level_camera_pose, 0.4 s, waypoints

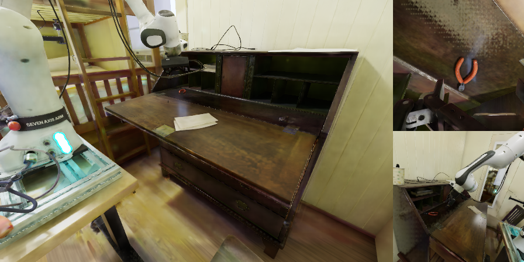R -114 171 1006, 5 87 49, -100 7 -4, 88. Camera 282, -1 47 88, 100 2 0
R472543502505587549400507496088

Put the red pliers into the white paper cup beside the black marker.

R472551502504588548400500509088
